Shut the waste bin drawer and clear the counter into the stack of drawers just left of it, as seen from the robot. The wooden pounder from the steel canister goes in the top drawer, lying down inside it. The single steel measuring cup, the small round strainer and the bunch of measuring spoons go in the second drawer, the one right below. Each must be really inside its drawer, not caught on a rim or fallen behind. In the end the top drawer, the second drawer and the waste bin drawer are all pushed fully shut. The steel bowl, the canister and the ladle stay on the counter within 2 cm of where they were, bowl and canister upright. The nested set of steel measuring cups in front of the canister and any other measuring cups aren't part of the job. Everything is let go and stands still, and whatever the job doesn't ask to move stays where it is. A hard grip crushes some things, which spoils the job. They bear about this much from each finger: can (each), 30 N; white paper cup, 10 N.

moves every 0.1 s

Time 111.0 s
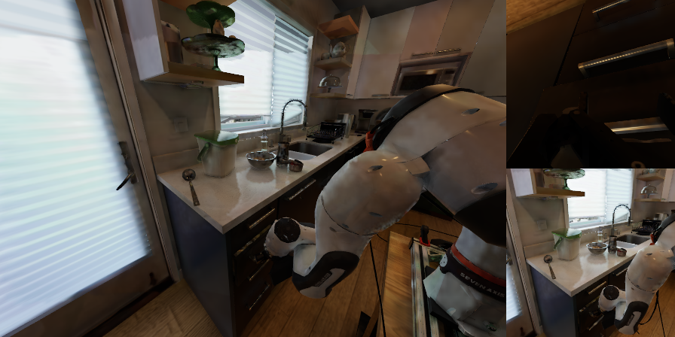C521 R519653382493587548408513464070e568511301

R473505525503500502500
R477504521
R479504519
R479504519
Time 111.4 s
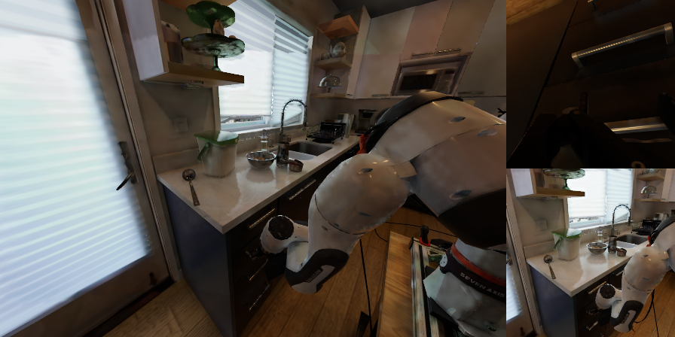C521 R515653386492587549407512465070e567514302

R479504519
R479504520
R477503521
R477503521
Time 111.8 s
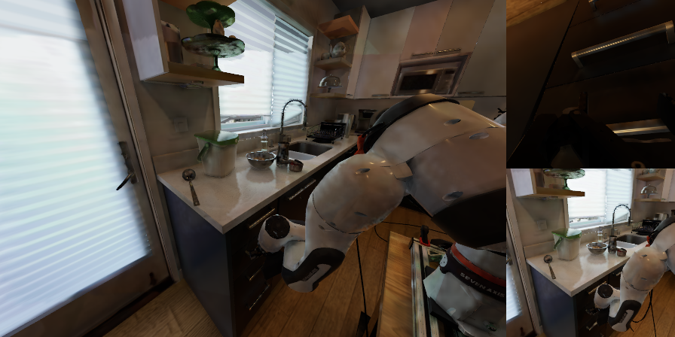C521 R514654387494587549407513466070e566514303

R477502520501498502500
R477501520501498502500
R477500520502497503500
R477499519502497503500
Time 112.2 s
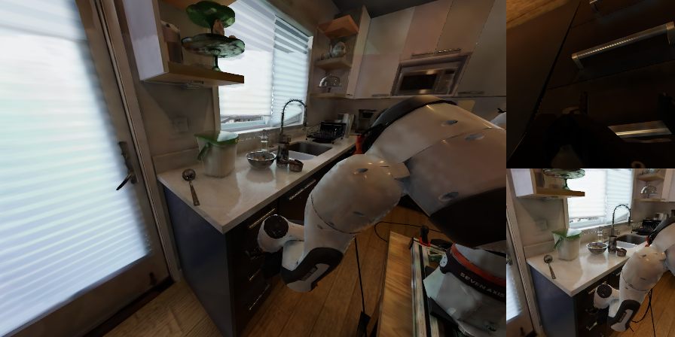C521 R514655387495587549407514466070e566515303

R477499519502497503500
R477499519502497503500
R477499519502497503500
R499489500498495500518
R520479480494492497518
R536462464488486495515
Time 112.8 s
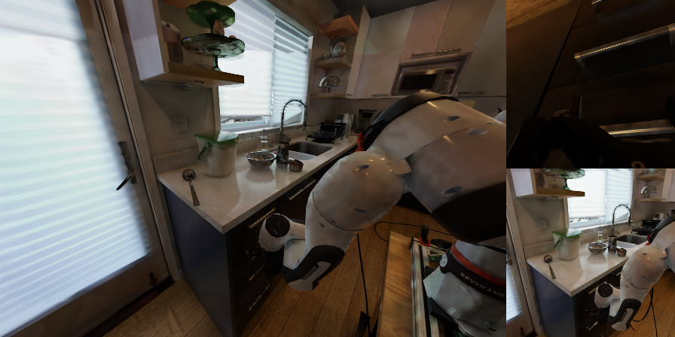C521 R516653387495588548408515464085e567511304

R548448449484481494506
R547448447483481494500
R542453452484483495500
R528467467488487498500
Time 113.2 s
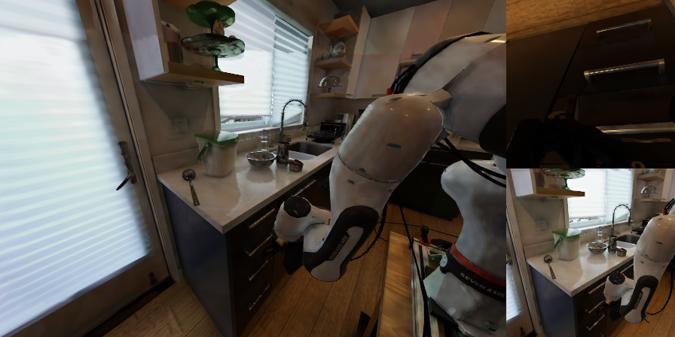C521 R527640375495593536415514450088e577491309

R516481480492491499500
R508492490495494499500
R503498496498496499500
R500501499499496499500
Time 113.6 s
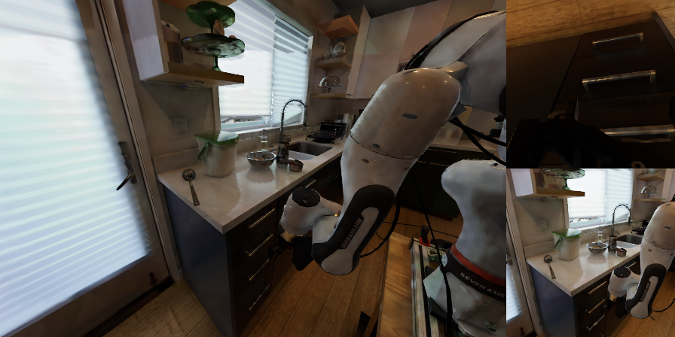C521 R531636371494595531417512446088e582484312

R499502499499496499500
R499502500499497500500
R498500501
R497499502
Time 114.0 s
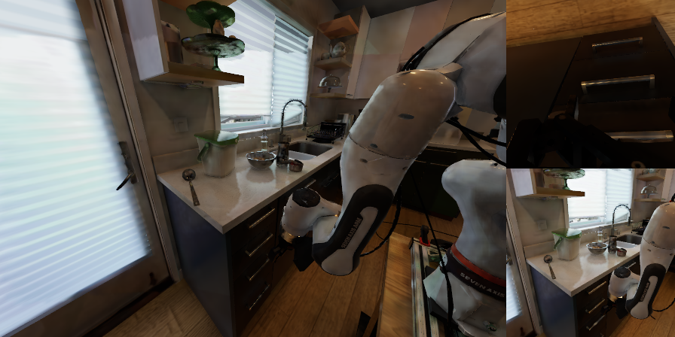C521 R531637371494595530418513444088e582484313

R497498501
R497499500
R498500500
hold
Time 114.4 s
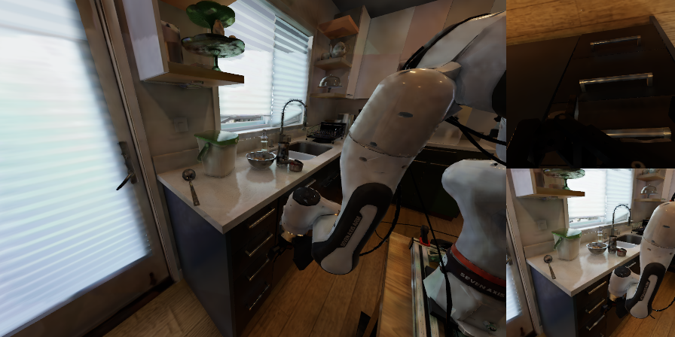C521 R530637371493595530419512443088e582484313

hold
hold
hold
hold
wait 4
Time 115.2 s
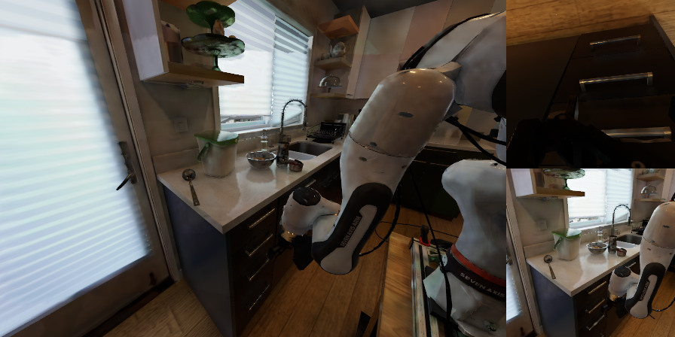C521 R530636371493595530418512444088e582484313

hold
hold
hold
hold
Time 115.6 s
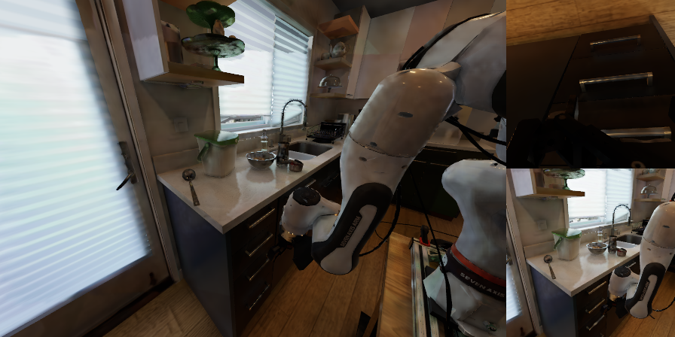C521 R530636371493595530418512444088e582484313

hold
hold
hold
hold
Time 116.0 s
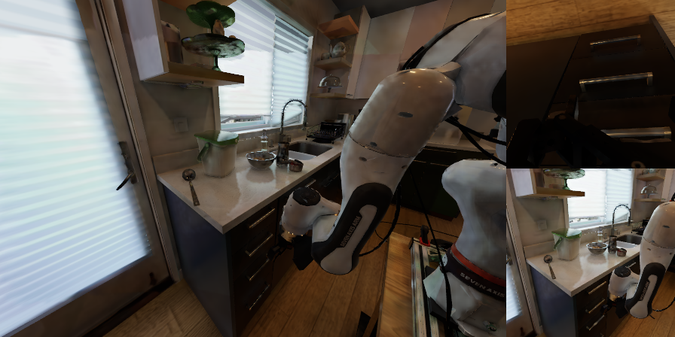C521 R530636371493595530418512444088e582484313

done
